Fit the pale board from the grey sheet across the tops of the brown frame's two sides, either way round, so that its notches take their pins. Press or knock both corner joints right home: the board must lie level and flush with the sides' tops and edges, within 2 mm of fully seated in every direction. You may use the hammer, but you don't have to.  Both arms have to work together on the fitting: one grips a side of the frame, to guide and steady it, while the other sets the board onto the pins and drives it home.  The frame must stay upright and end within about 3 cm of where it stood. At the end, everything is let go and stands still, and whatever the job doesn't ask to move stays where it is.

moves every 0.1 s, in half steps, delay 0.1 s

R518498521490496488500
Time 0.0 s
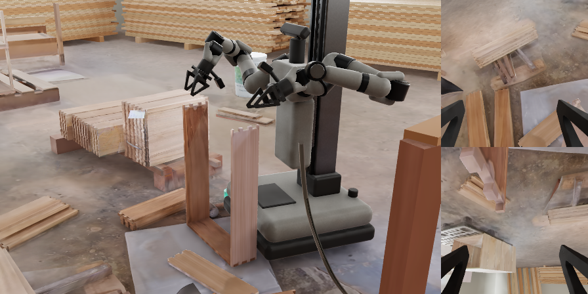C519 R468616739444581483532502405090e525596827 L523604642414541470480526594090e646594666

R534496542478492477500
R537496556469494474500
R542504556470494472500
R546514549470494472500
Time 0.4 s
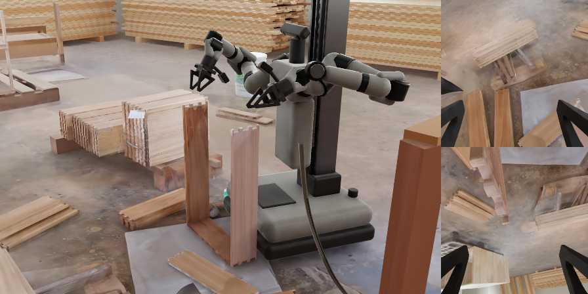C519 R475616747457585468537484408090e531607830 L523604642414541470480526594090e646594666

R545518546469494474500
R547530540469494474500e568554506
R546536538467494473500e569546504
R547550523468492471500
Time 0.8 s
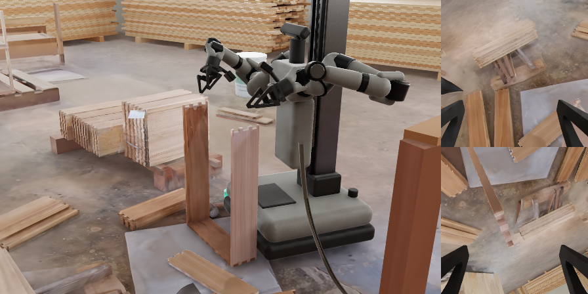C519 R485619756475582448537459417090e543620831 L523604642414541470480526594090e646594666

R543556518469492469500
R537560505472494471500
R534562495472494471500
R521544495485496482500
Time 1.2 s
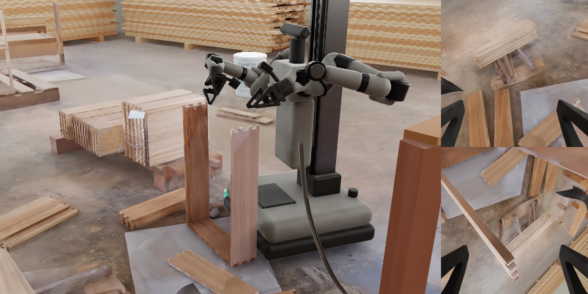C519 R493630758494572431530435430090e553628830 L523604642414541470480526594090e646594666

R523544489489496483500
R526552480484496479500e516542485
R526556480484496479500e518546481
R523548478488498485500
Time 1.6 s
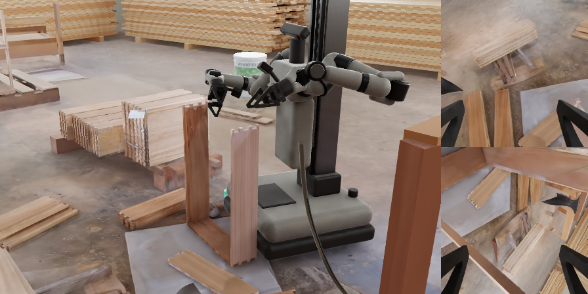C519 R498641756507563423519423439090e558634829 L523604642414541470480526594090e646594666

R525548473489498483500
R531558469487498478500
R527556467489500479500
R528554463489502479500
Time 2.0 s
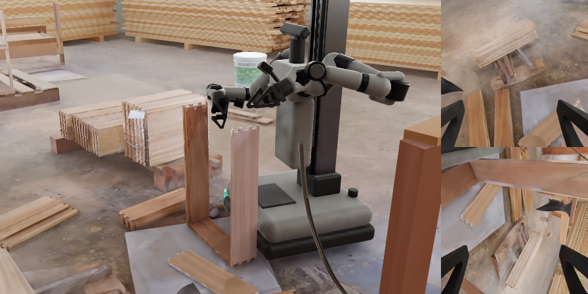C519 R503652751515555418509416446090e562641825 L523604642414541470480526594090e646594666

R527554461490502480500e522544468
R517536472495502485500e516534474
R511534470497504486500
R514542461497506484500
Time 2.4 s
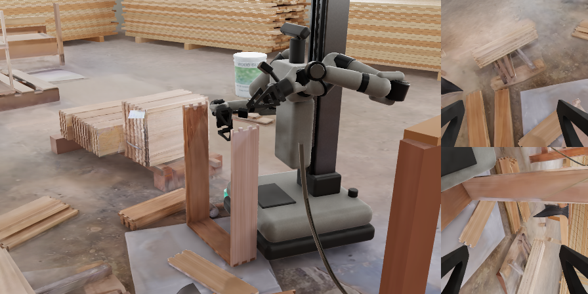C519 R508662745521547414496413452090e566648820 L523604642414541470480526594090e646594666

R521554452495506479500
R513534469497506486500
R508532467498508487500
R507542456500510483500
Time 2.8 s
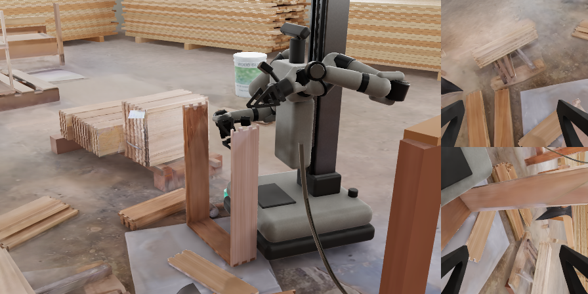C519 R512670737523542412484413454090e570654814 L523604642414541470480526594090e646594666

R513552445499510478500
R505532463499508485500
R500534464501510485500e520524456
R500544453504512484500e524528445
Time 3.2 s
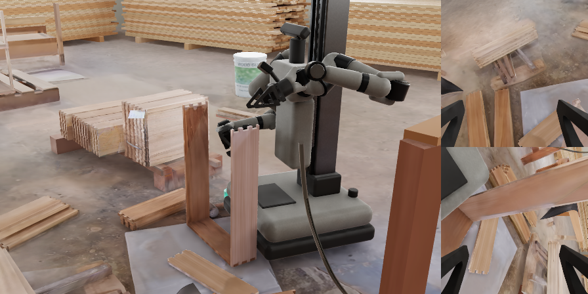C519 R514678729523539411471415456090e574658807 L523604642414541470480526594090e646594666

R501552443505514481500
R498534463505510487500
R497536463505510487500
R494546453508512484500
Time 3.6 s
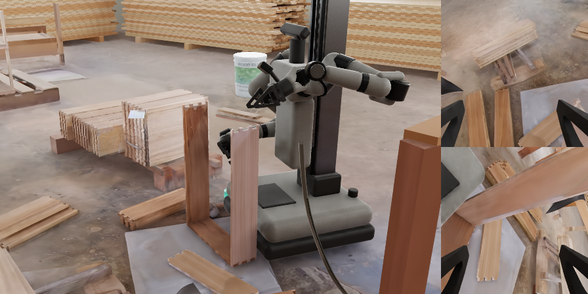C519 R514685720520538410459419457090e578663797 L523604642414541470480526594090e646594666

R493552442507514481500
R493534461506510489500
R488534462506508489500
R482544455509510486500
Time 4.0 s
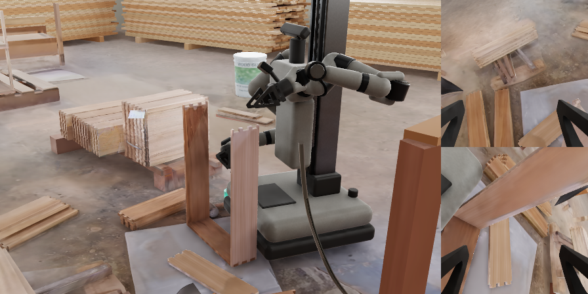C519 R513694711517540410448426457090e580666787 L523604642414541470480526594090e646594666

R480552444511512483500
R481530463508510490500e489508477
R477530464507508492500e480508484
R473546463512508491500
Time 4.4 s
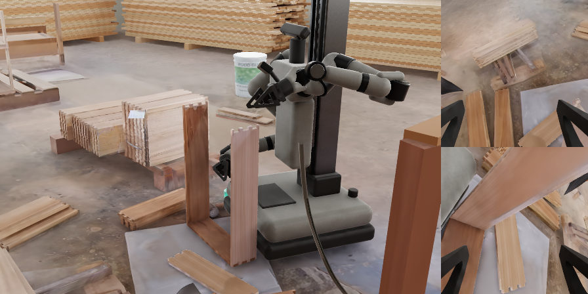C519 R511702702515544411438434457090e580668779 L523604642414541470480526594090e646594666

R470554453513508488500
R474532467507508492500
R470534470507508492500
R467548469512508490500e463508480
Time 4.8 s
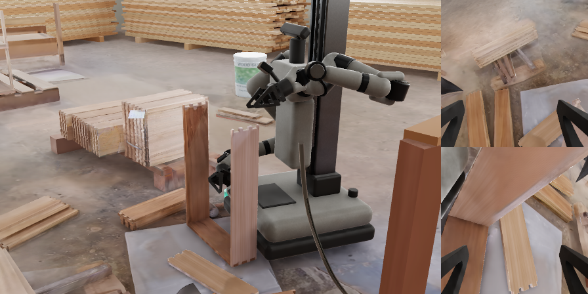C519 R506711695514549414431442456090e575670774 L523604642414541470480526594090e646594666

R465556462515508488500e455508477
R471534475510504495500
R468536478509506493500
R461550477512508490500
